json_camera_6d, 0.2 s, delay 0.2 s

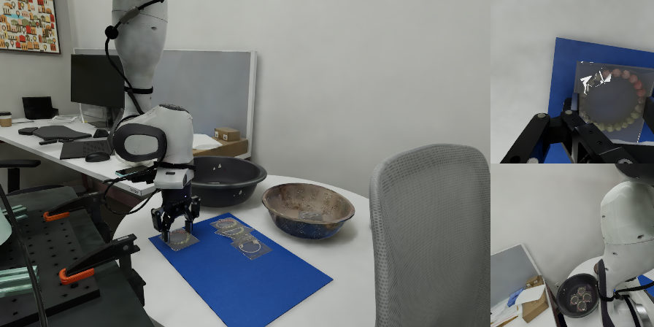R -180 194 793, -4 95 30, 69 -19 69, 65. Camera 447, 5 -95 -30
{"arm": {"position": [-0.180, 0.194, 0.793], "rotation": [-0.719, -0.237, 0.653, 0.694, -0.190, 0.695], "gripper": 0.065}}

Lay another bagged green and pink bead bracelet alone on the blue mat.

{"arm": {"position": [-0.115, 0.144, 0.749], "rotation": [-0.718, -0.241, 0.653, 0.695, -0.184, 0.695], "gripper": 0.025}}
